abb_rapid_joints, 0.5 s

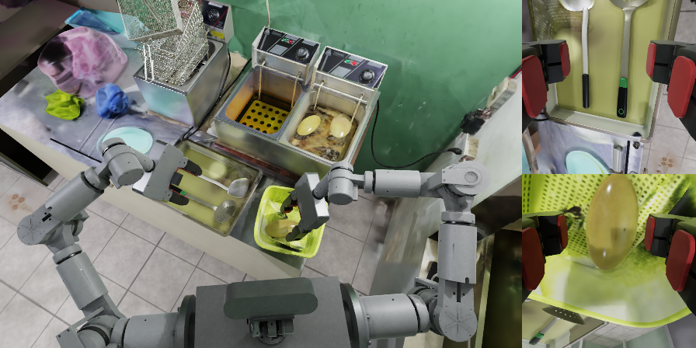R joints 20 79 -17 -92 -66 -62 -21, 375 -110 54, -2 28 -96, -100 -8 -1, 106. L joints -21 61 -4 -84 -103 89 62, 515 270 190, 21 -20 -96, -82 50 -29, 106. Camera -14 12 1239, 47 -2 -88, -7 -100 -2
T_ROB_R: MoveAbsJ [19.6,78.7,-16.6,-92.2,-65.8,-61.8,-20.9], vmax, fine, tool0;
T_ROB_R: g_MoveTo 105.8;
T_ROB_L: MoveAbsJ [-21.2,60.6,-4.1,-84.2,-102.9,89.4,61.7], vmax, fine, tool0;
T_ROB_L: g_MoveTo 105.8;

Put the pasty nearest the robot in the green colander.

T_ROB_R: MoveAbsJ [16.8,79.7,-18.2,-91.8,-68.1,-59.4,-21.1], vmax, fine, tool0;
T_ROB_R: g_MoveTo 105.0;
T_ROB_L: g_MoveTo 106.0;
